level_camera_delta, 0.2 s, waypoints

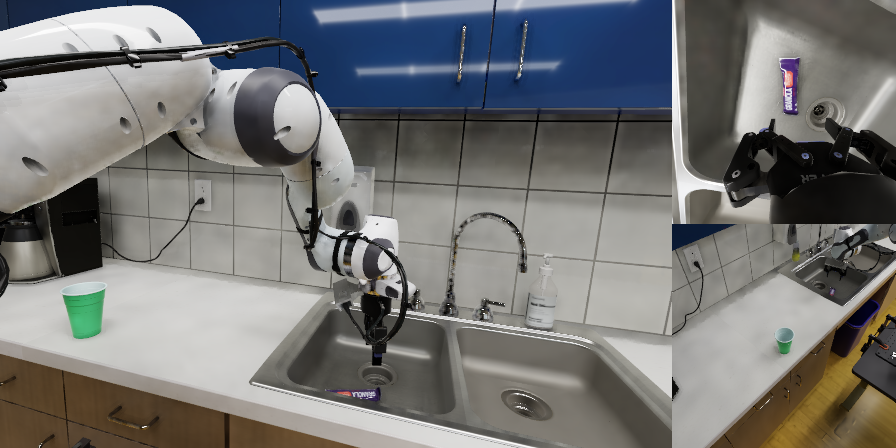R 112 435 751, 1 100 1, -8 -1 100, 87. Camera 421, 1 15 99, 100 -5 0

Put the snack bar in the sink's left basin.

R486414471499500501501
